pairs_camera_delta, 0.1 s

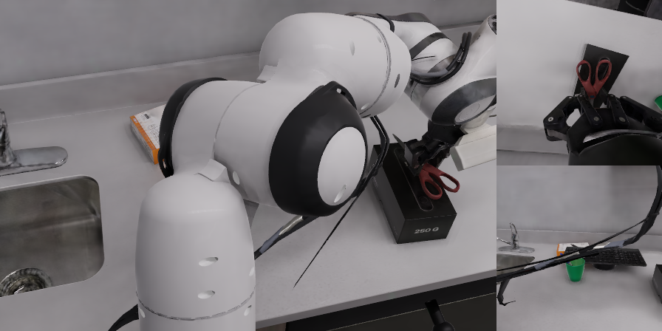R 336 -1 1049, -8 55 83, -92 28 -27, 37. Camera 874, 1 -69 -72

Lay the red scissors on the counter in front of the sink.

position x=+2 y=-6 z=-4 rotation rx=-0.8 ry=+0.6 rz=+0.4 grip=-37
